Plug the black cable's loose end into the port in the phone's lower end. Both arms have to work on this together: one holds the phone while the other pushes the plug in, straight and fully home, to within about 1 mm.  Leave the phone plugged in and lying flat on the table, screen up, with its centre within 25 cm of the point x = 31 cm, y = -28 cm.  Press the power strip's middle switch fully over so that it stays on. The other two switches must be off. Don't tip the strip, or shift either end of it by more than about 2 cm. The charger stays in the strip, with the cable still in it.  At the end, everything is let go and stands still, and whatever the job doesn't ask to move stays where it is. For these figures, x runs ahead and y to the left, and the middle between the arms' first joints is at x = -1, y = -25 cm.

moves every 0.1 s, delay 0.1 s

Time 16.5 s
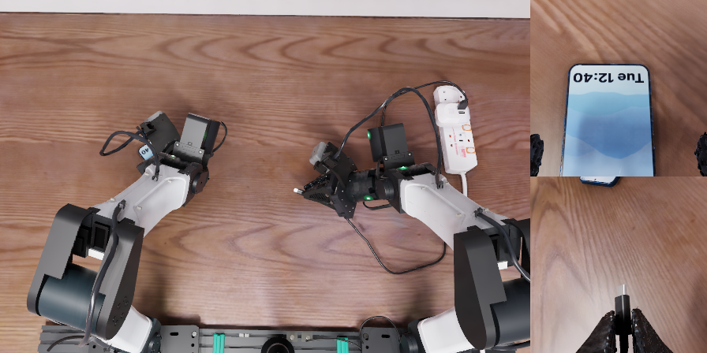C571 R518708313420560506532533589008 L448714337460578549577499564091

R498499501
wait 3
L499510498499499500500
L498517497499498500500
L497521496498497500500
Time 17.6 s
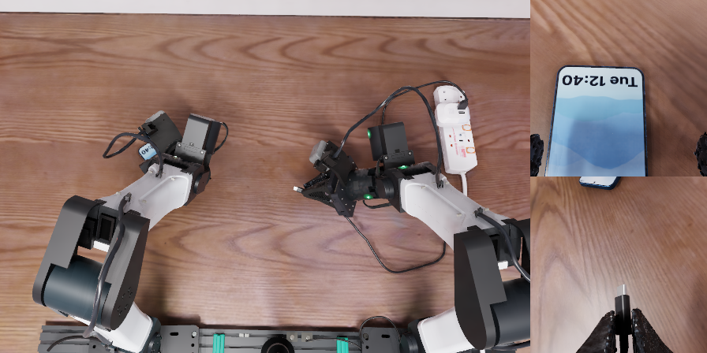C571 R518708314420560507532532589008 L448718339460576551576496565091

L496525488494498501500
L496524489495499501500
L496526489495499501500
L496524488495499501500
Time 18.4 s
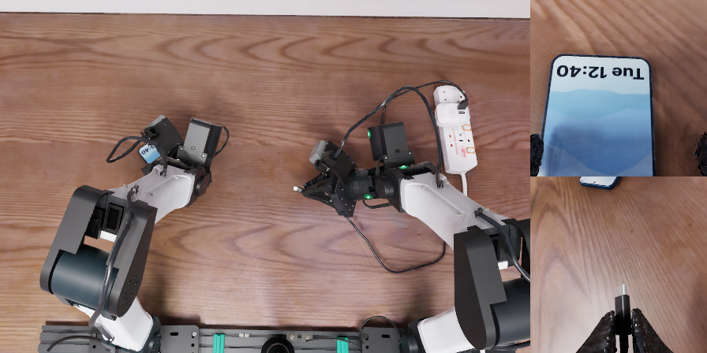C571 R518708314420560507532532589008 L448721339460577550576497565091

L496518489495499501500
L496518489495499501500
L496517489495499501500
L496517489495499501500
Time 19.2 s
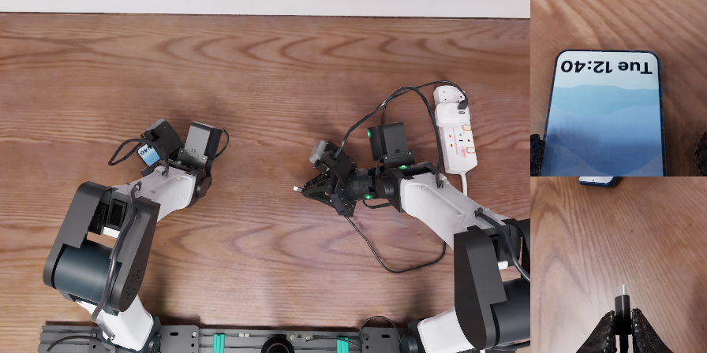C571 R518708314420560507532532589008 L447723338458576549575499566091

L502510493496501498500
L503510494496501498500
L503509494496501498500
L503509494497501498500
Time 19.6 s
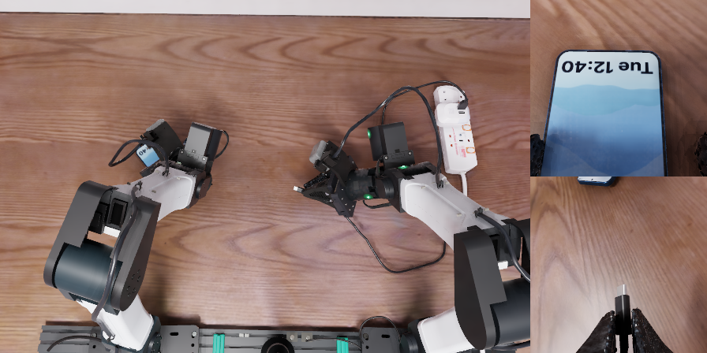C571 R518708314420560507532532589008 L446723338456575549574500567091

L503509495497501498500
L503509494496501498500
L503509494496501498500
L503509494497501498500
L503509495497501498500
L503509494496501498500
L503509494497501498500
L503509495497501497500
L502503495496501498500
L502496497497500498500
L501491497497500497500
L501486499499501496500
L502487501502501495500
L501485503504502497500
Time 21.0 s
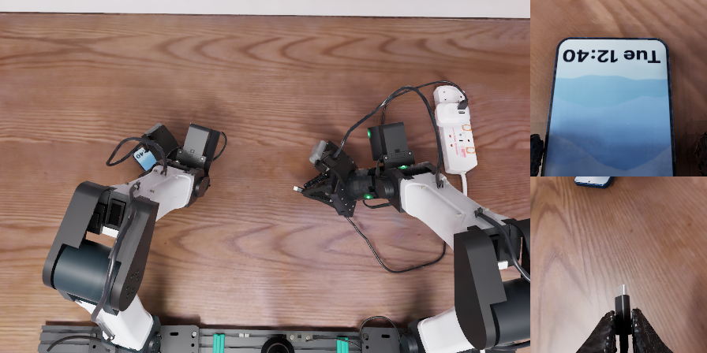C571 R518708314421560507532532589008 L445725335456579543574503568091

L501485502504502499500
L501485504504502500500
L501485506504501500500
L501485507504501500500
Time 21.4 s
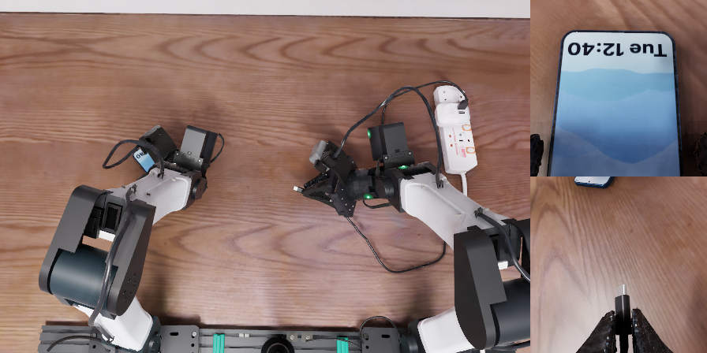C571 R518708314421560507532532589008 L445725333458580543574502568091

L501484507504502500500
L501485507504501501500
L501486507504501501500
L500490505503500501500
L499493504
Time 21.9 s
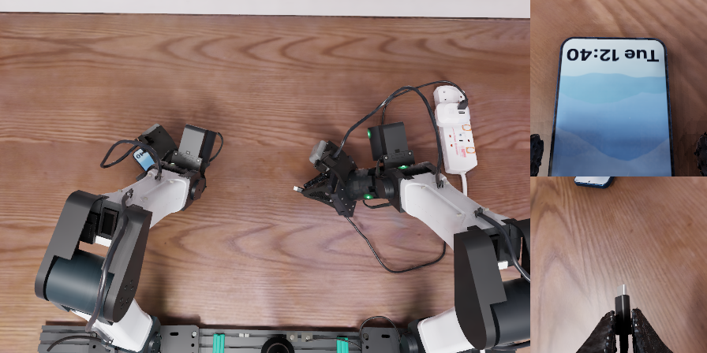C571 R518708314421560507532532589008 L445723334459580545574501567091

L499495504
L499496503
L500497503
L500497503
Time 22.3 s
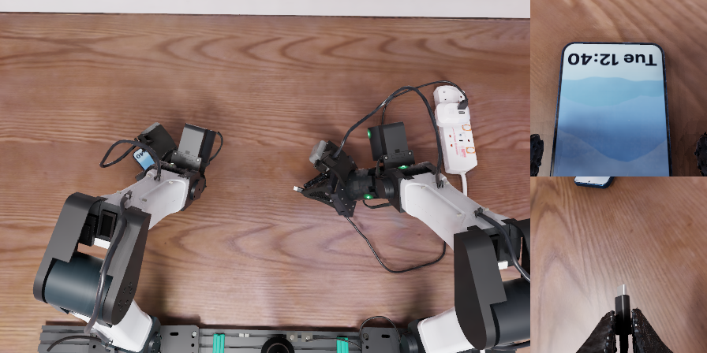C571 R518708314421560507532532589008 L445722334459579545575501567091

L501497503
L501498503
L501498503
L501499502
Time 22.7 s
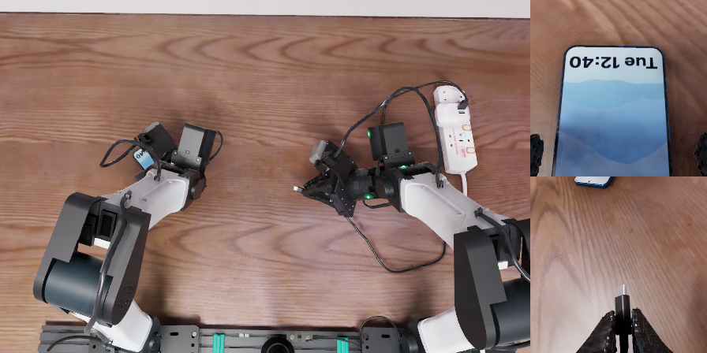C571 R518708314421560507532532589008 L445722335458578546574501567091

L501499502
hold
hold
hold
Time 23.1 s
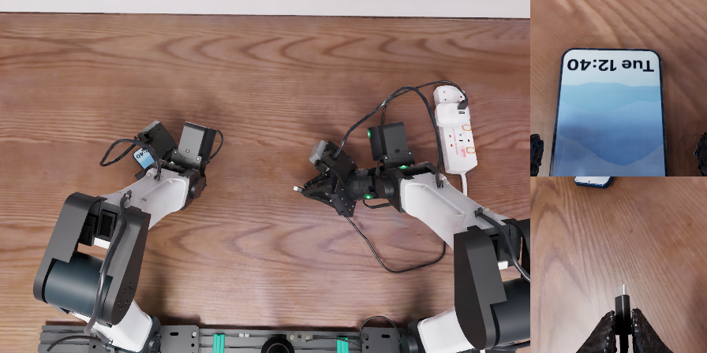C571 R518708314421560507532532589008 L445721335458578546574500567091

hold
L499501497
L497501495500499500500
L496502494
L496504494
L496508493
L496508493
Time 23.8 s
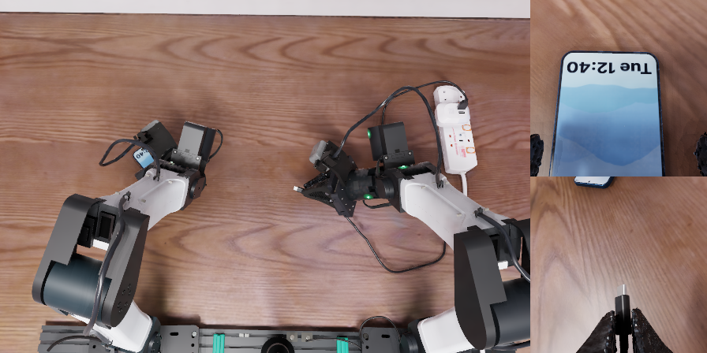C571 R518708314421560507532532589008 L445720336458578547574499567091

L495509491
L495509490497498501500
L495509491497498501500
L495509491
L496509491
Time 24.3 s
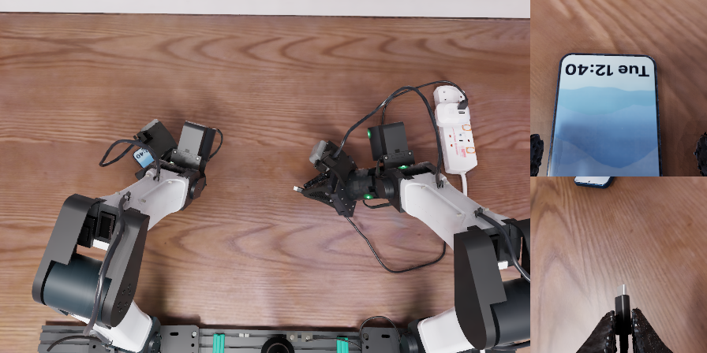C571 R518708314421560507532532589008 L445720336458577548574499567091

L496509491
L497507494
L498506496
L498505497
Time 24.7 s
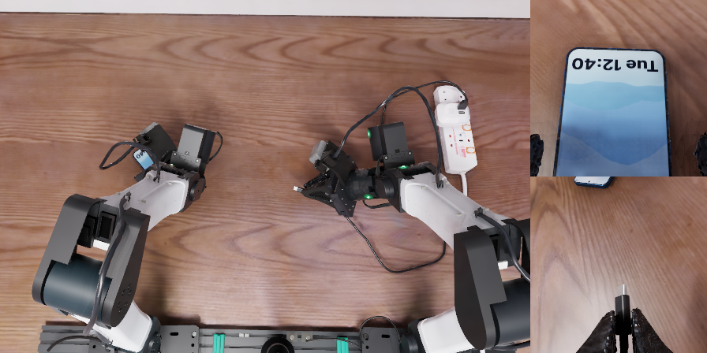C571 R518708314421560507532532589008 L444721334458578546573499568091

L498504497
L499504498
L500503499
hold
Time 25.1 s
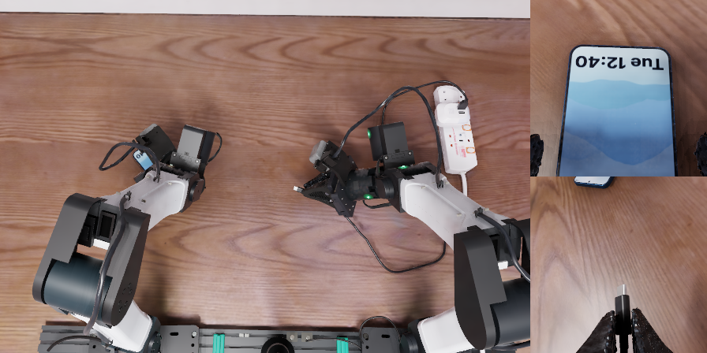C571 R518708314421560507532532589008 L444722334457578546573500568091

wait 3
L500503500
L500506500
L500505500
L500504501
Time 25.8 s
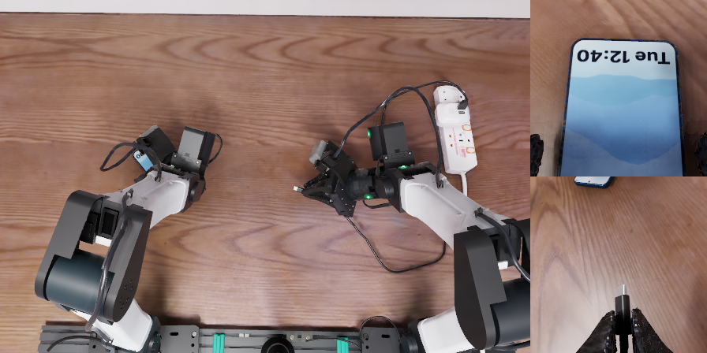C571 R518708314421560507532532589008 L444724333457579544573502568091

L501504503
L501506503
L500507502
L500505501
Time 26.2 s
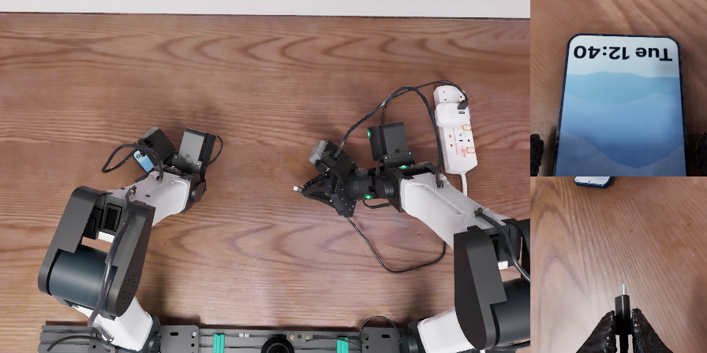C571 R518708314421560507532532589008 L444725334457578545573501568091

L500504499
L501504499
L501504498
L501504499
L501504499
L501504498
